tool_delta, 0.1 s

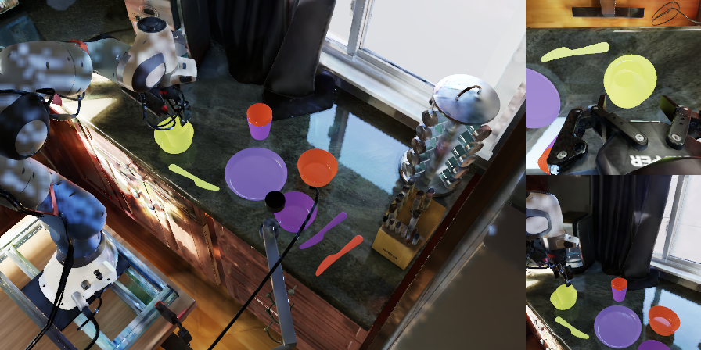R -260 1163 959, 0 100 0, -76 0 65, 87. Camera 1292, 0 84 55, 100 0 0

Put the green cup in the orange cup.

R499499502500500500501
